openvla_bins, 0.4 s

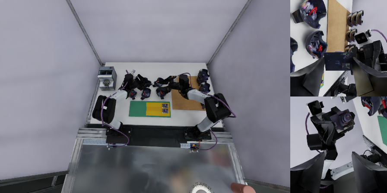R 110 -86 910, -88 -22 43, 10 79 61, 52. L 23 -107 963, 73 -38 57, 38 -47 -80, 50. Camera 966, -3 -47 -88

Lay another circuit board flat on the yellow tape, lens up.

127 129 126 128 126 127 153 135 146 110 122 163 106 114
